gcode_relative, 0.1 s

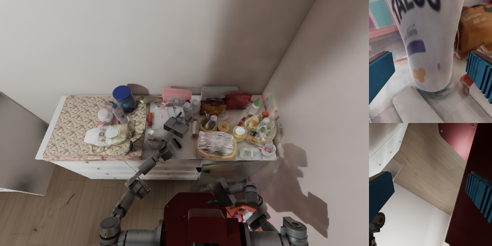R 200 -47 -7, -9 68 -72, -77 -51 -38, 74. L 706 77 68, 84 -47 -27, -49 -87 0, 74. Camera 76 50 1128, 48 3 -88, 1 -100 -2

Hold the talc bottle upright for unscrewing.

T2 G91 G1 X5.2 Y-3.1 Z-1.8 A0.0 B0.0 C0.0 S73.9
